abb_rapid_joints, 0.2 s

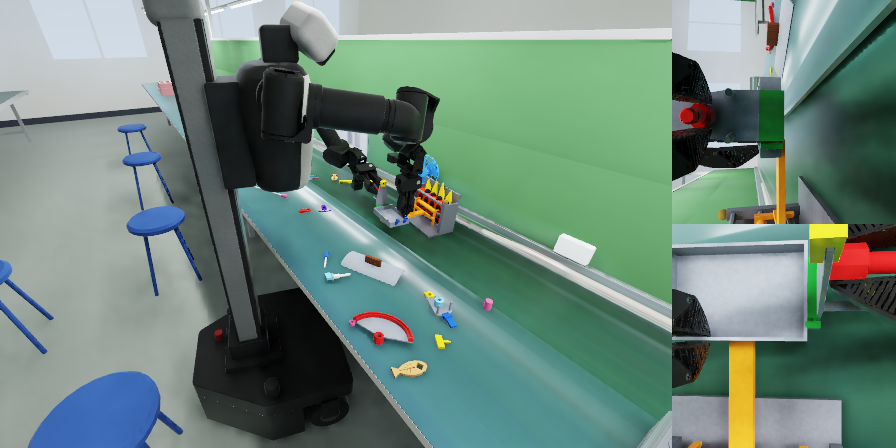R joints 93 -170 -73 -84 -36 61 44, 451 -11 68, 0 1 -100, 99 13 0, 3. L joints 111 125 57 -80 -117 44 34, 394 100 123, 13 -96 -27, 99 12 2, 20. Camera -78 -940 647, 23 83 -51, 96 -27 0
T_ROB_R: MoveAbsJ [93.3,-170.1,-72.9,-84.3,-36.0,61.5,44.5], vmax, fine, tool0;
T_ROB_R: g_MoveTo 3.0;
T_ROB_L: MoveAbsJ [111.4,124.7,57.0,-79.8,-116.8,44.3,34.2], vmax, fine, tool0;
T_ROB_L: g_MoveTo 19.8;

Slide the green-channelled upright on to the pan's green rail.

T_ROB_R: g_MoveTo 0.0;
T_ROB_L: MoveAbsJ [111.4,124.9,57.2,-79.4,-116.3,44.1,34.4], vmax, fine, tool0;
T_ROB_L: g_MoveTo 6.8;
